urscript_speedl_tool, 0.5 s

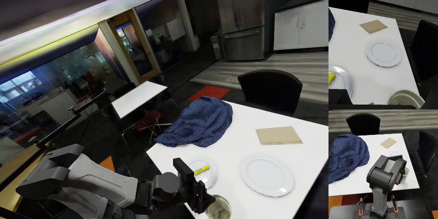R -56 537 225, 80 51 32, 48 -22 -85, 43. Camera 692, -21 50 84, 92 39 0

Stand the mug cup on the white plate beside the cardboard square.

speedl(in_tool([-0.008, 0.002, 0.020, -0.02, 0.04, -0.02]), a=5)
rq_move(103)
